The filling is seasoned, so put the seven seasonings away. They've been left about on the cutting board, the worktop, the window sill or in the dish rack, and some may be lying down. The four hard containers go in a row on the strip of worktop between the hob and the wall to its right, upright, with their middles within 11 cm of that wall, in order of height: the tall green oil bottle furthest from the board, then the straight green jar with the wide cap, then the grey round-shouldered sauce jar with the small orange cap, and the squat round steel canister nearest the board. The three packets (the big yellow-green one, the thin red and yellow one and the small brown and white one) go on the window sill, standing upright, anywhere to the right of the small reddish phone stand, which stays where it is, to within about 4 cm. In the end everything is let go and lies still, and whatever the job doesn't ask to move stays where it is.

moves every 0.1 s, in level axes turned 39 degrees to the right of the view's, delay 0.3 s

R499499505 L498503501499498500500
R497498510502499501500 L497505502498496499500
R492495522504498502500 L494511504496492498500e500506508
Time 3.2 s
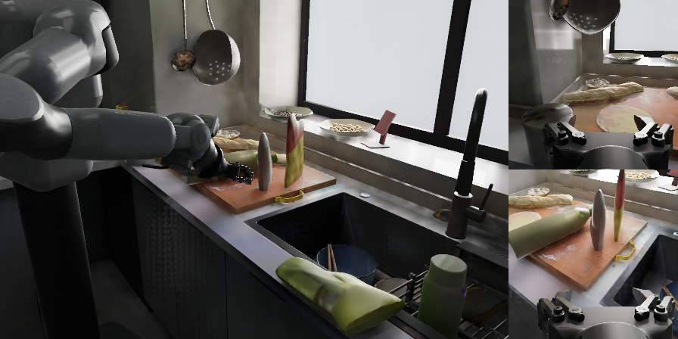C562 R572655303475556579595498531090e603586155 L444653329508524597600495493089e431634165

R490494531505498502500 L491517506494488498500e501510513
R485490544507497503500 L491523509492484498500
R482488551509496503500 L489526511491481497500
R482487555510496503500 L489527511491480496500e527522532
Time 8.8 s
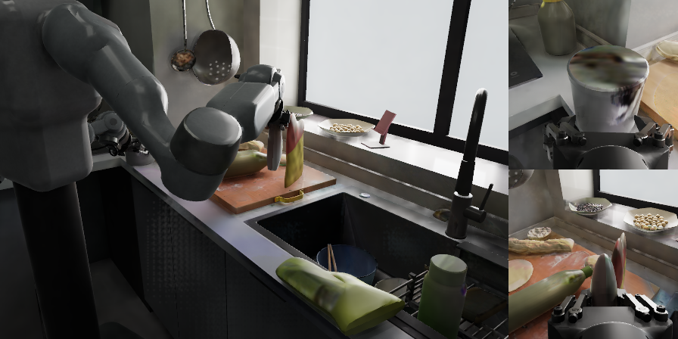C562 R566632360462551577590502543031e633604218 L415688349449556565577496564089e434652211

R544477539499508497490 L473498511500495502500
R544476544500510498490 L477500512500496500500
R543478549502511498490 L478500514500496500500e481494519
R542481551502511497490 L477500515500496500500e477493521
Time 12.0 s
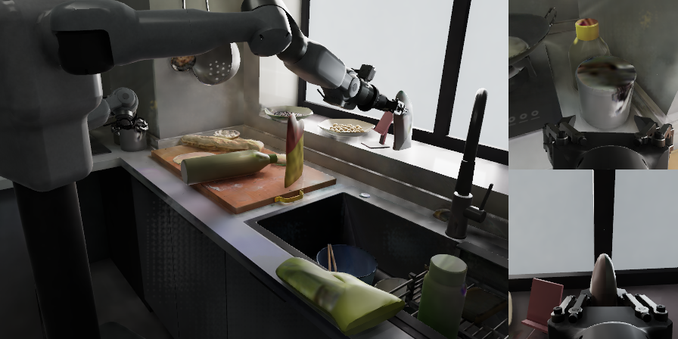C562 R629629450534533588593499464031e604562297 L387673364435556551559497580090e419646238

L504494498e496498502
L503499499e495498502
L500499500
hold
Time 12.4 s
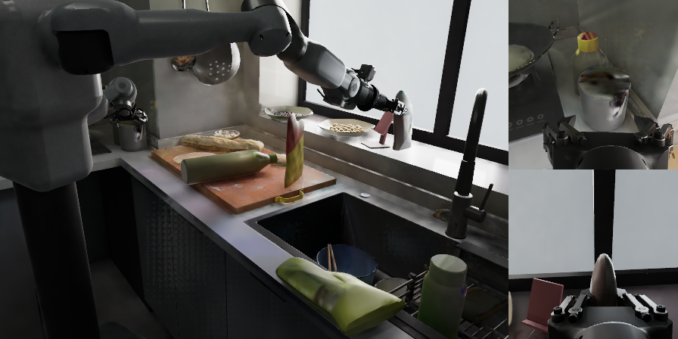C562 R629629450534533588593499464031e604562297 L391665361435556551560496580090e421647238

hold
R500504500
R500508500
R500514499
R500517499
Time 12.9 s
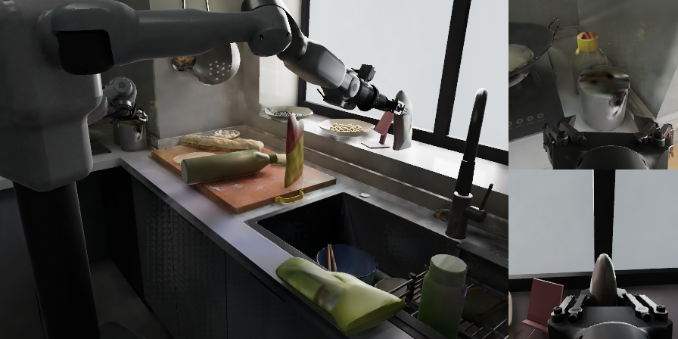C562 R629629450534533588593499464031e604563297 L391665361435556551560496580090e419646238

R500515499
R500512499
R500507499
R500504499
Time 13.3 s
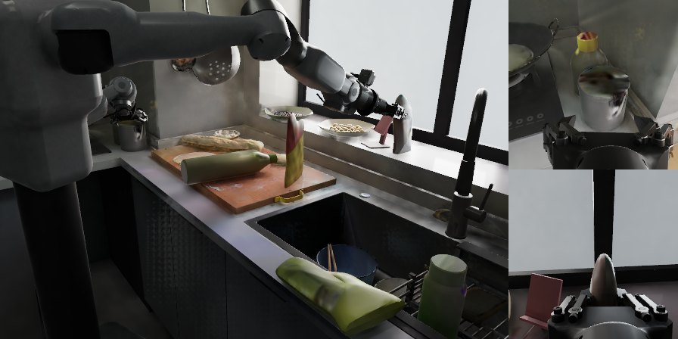C562 R629632450534533588593499464031e603565297 L391665361435556551560496580090e419646238

R500502499500500500528
R500502499500500500528
R500503499499500500523
R500505498499500500507
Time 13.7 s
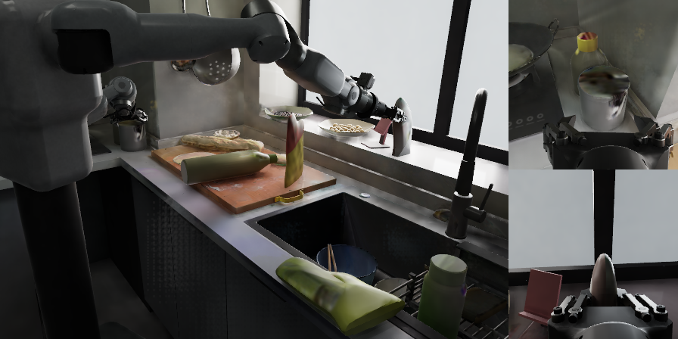C562 R629634450534533588593499464032e603566298 L391665361435556551560496580090e419646238

R500504498
R499504499
R500504499
R500503499
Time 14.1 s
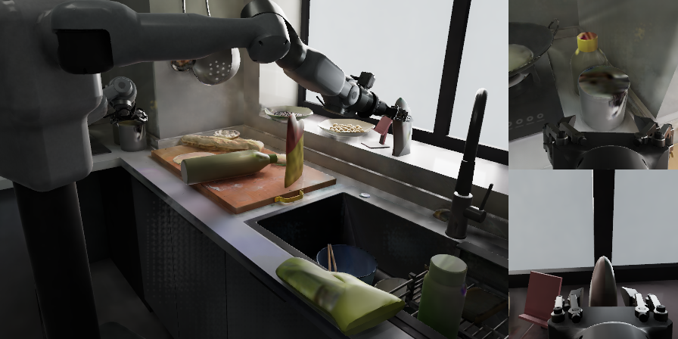C562 R629633450534532588593499464057e603566298 L391665361435556551560496580090e419646238

hold
hold
hold
R498498495
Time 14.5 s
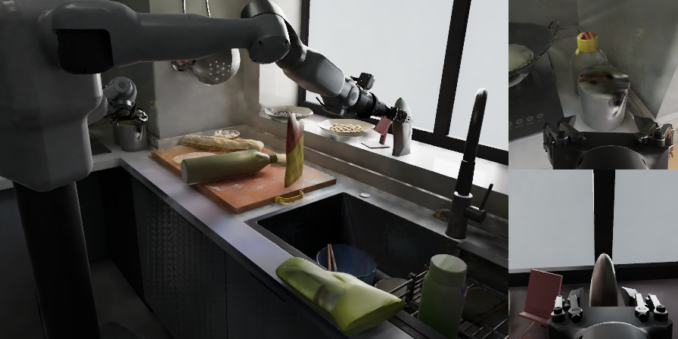C562 R629634450534532588593499464057e603566297 L391665361435556551560496580090e419646238

R497496490
R495490480
R494485472
R489481462
R487479457
R481483453500497501500
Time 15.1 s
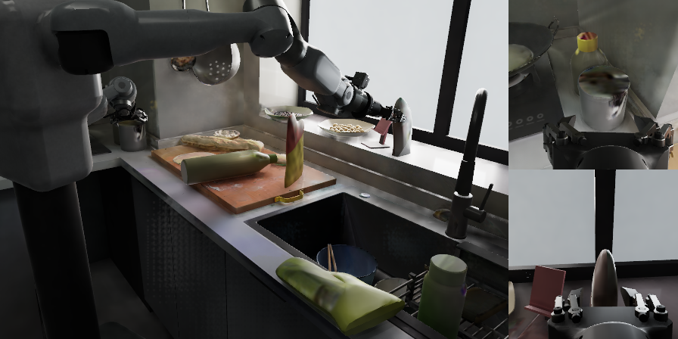C562 R626633445535533588593499464057e608561294 L391665361435556551560496580090e419646238

R477489451500495501500
R473497448500492502505
R469503447500489502505e534504453
R468506445500489501507e532511451
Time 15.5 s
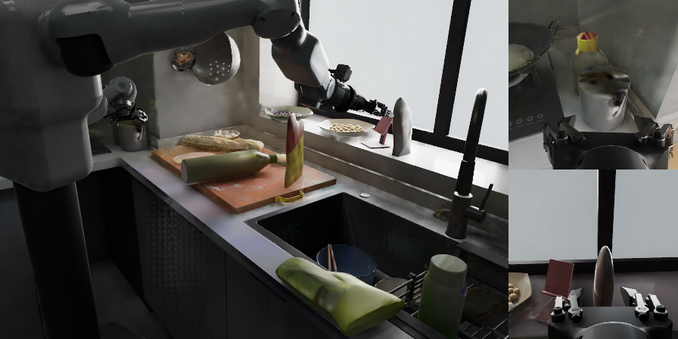C562 R619627428532533589594498466057e619552281 L391665361435556551560496580090e419646238

R468508445500490502500
R466507447500489502505
R465508448500489501500
R463508450500490502505
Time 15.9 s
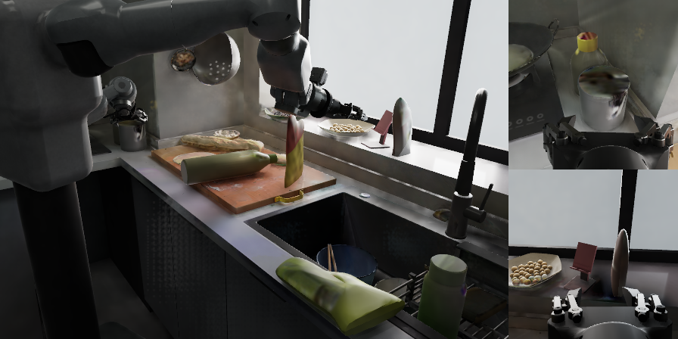C562 R605628407518533593598498482063e631553264 L391665361435556551560496580090e419646238

R461509451500490502500
R458509456500489502505
R454512459500489502500
R459510467500491501500
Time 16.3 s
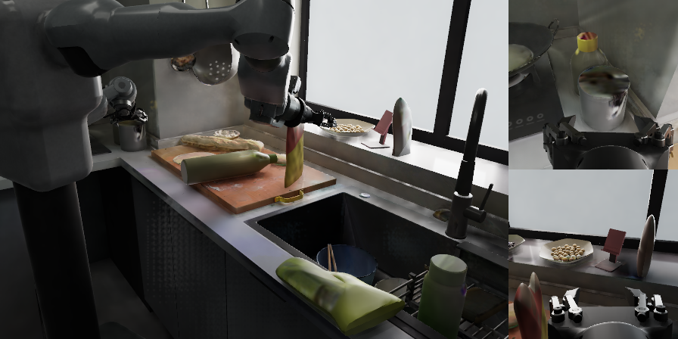C562 R589631386503533594600498498069e638559249 L391665361435556551560496580090e419646238

R463511472499492501500
R475507482500494501500
R483505488500496500500
R493503494
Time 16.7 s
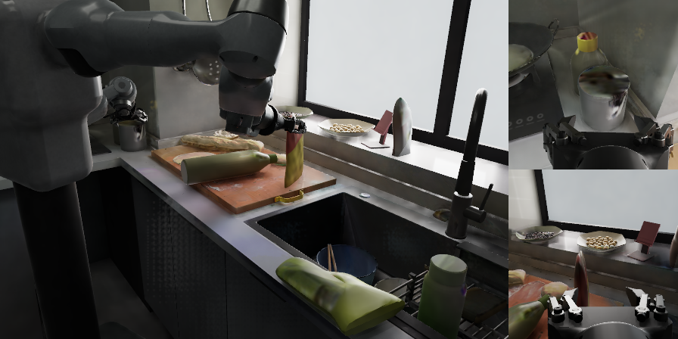C562 R571635371489533594599499512072e640564240 L391665361435556551560496580090e419646238

R497501497
hold
hold
R498502504
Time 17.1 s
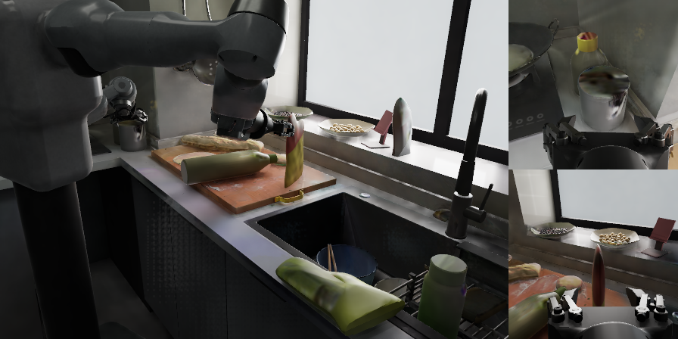C562 R566637367485533593599499517072e640564240 L391665361435556551560496580090e419646238

R497504509
R495509519
R494512527
R491513533
R489514534
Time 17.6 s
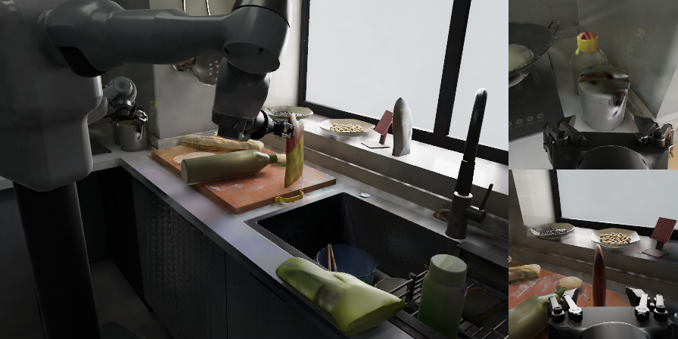C562 R565638369485533593599500516072e639562246 L391665361435556551560496580090e419646238

R488515534
R489515533
R491512527
R493508521
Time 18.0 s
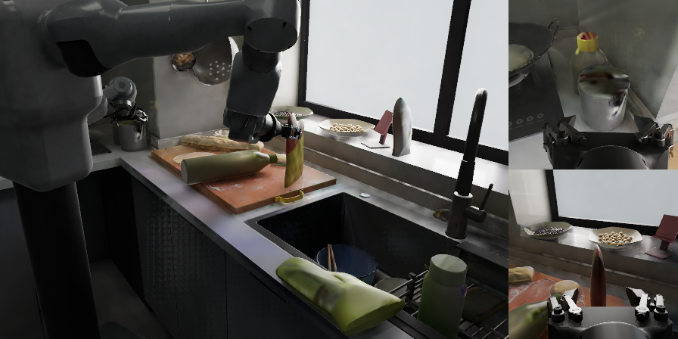C562 R563643382485533593599500516072e632556263 L391665361435556551560496580090e419646238

R495506515
R496504513
R497502507500501500460e498506504
R498499503500501500460e501505500
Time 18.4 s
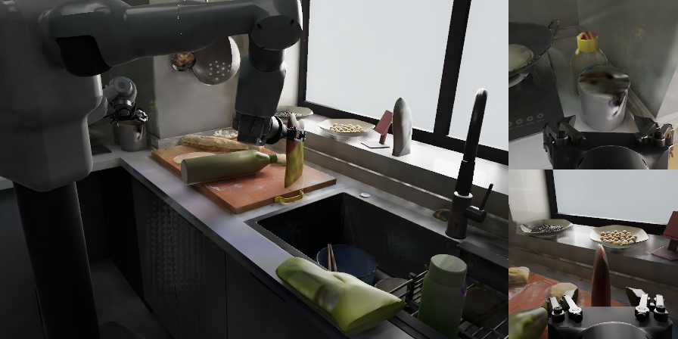C562 R561647391485533593599499517072e626557274 L391665361435556551560496580090e419646238

R498499501500500501460
R500499500500500501460
R501499500500500500469
R502499501501500500478
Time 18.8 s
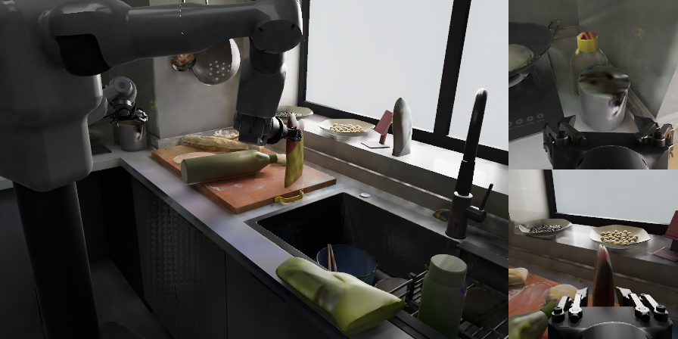C562 R560648394485533593599499516037e625558276 L391665361435556551560496580090e419646238

R501499501501500500480
R500499501500500500481
R500499501500500500481
R500499500500500500482
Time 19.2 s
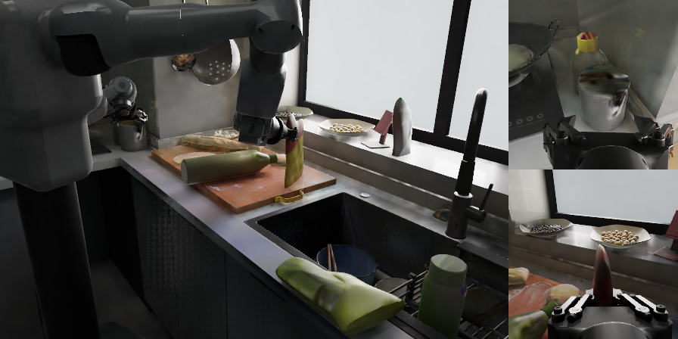C562 R560648394485533593599499516019e625558276 L391665361435556551560496580090e419646238

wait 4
R500494500
R500489500
R506477500501501500490
R511470499501502500490
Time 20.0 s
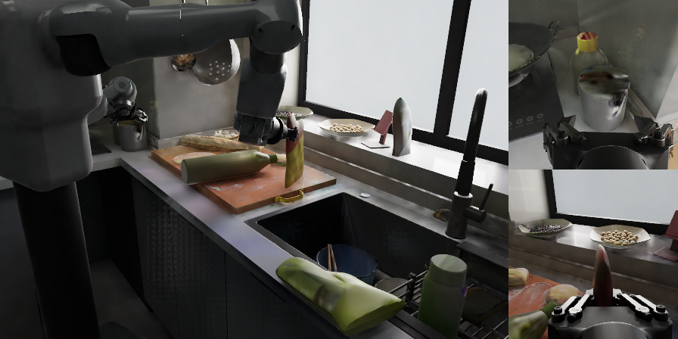C562 R560648394485533593599499516019e625558275 L391665361435556551560496580090e419646238

R532467495501505501490
R550469492501508501490
R564472490501510501490
R564472490501510501490
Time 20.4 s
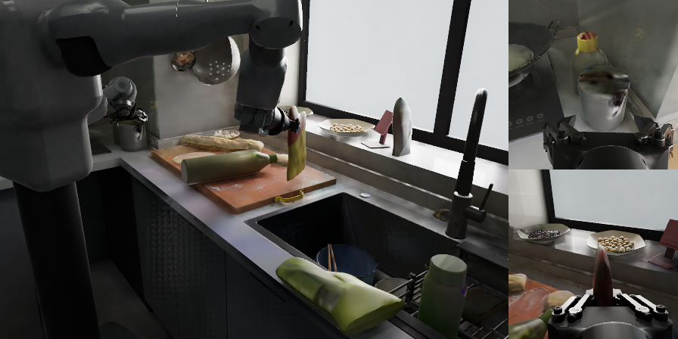C562 R563640393486534593599499515019e629556269 L391665361435556551560496580090e419646238

R563472493501511501490
R561473497501511502490
R557475506502510501490
R556475514502510501490
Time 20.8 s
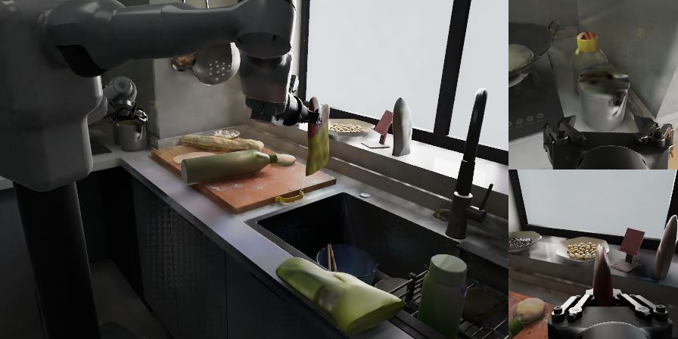C562 R586630389498534594600498503019e638559250 L391665361435556551560496580090e419646238

R551479523501510500490
R547481530501510500490
R541483540501509499490
R537485547501508499490
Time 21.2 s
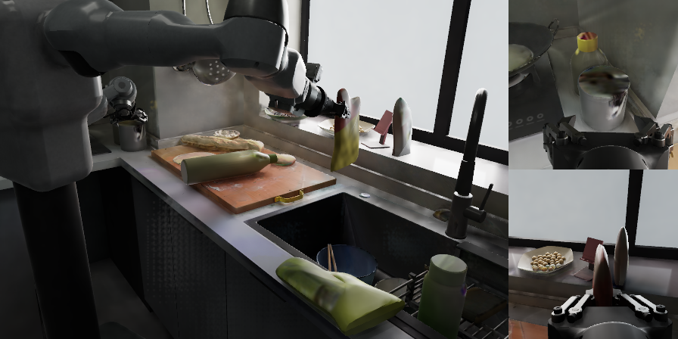C562 R609623392511534593599499489019e640563241 L391665361435556551560496580090e419646238

R533488554500508498490e479480553
R531490559500508498490e474486558
R528493561500508499490
R528494561500508498490
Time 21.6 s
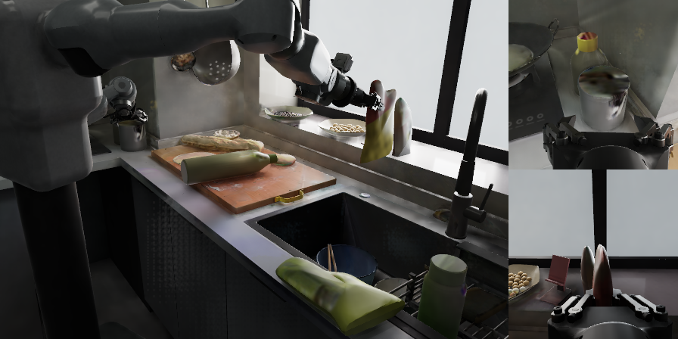C562 R628617408524534591597501475019e636556254 L391665361435556551560496580090e419646238

R527494561500508498490
R526495559500508499490
R517505545500506499490
R508515530500503498490
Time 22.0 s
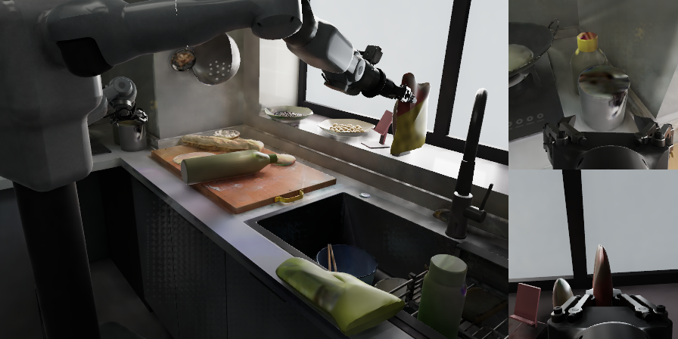C562 R642614431535534587593500463019e624553275 L391665361435556551560496580090e419646238

R500523514
R499519505
R497510502
R498503501
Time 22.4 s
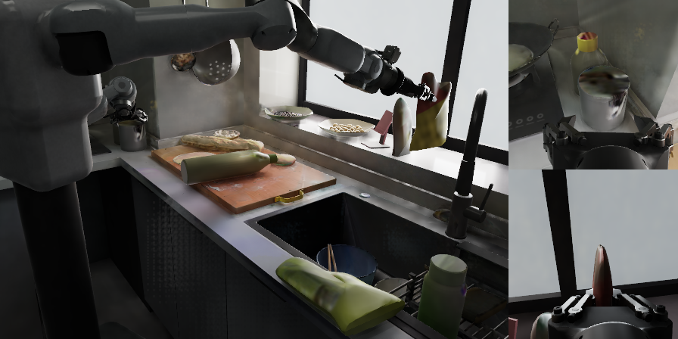C562 R650616446542533585590499456019e611559292 L391665361435556551560496580090e419646238

R497499502
R497499502
R497499502
R498499501
